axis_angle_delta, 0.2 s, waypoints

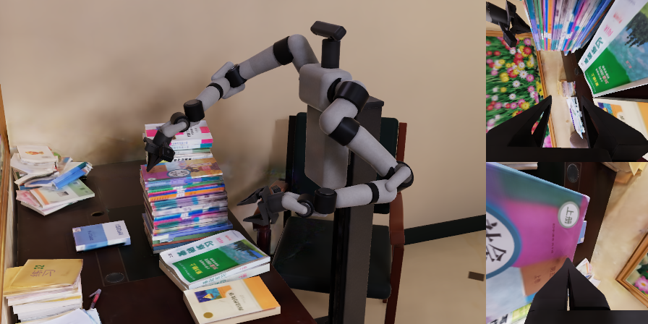R 586 -128 277, 47 -4 -88, 88 4 47, 0. L 370 211 230, 75 -54 -37, -30 22 -93, 50. Camera 922 1696 967, -33 -88 -34, -94 35 0

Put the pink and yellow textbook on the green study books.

right position: 1.6 -0.5 0.5; rotation: -0.34 0.29 -0.89 0.9
left position: -0.9 -1.8 -0.5; rotation: -0.52 -0.57 -0.64 2.7; gripper: 5.0
